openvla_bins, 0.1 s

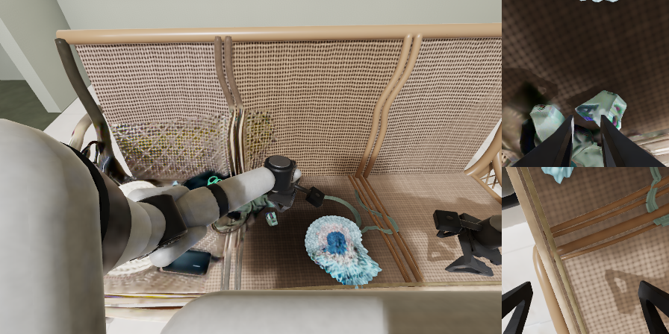R 481 207 608, -28 61 74, 28 -69 67, 89. L 94 119 751, 2 70 71, -40 66 -64, 22. Base. Camera 697, -1 -70 -71

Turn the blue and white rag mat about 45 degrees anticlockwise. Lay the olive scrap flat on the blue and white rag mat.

128 128 128 128 128 128 253 125 125 124 129 129 128 8 128 128 128
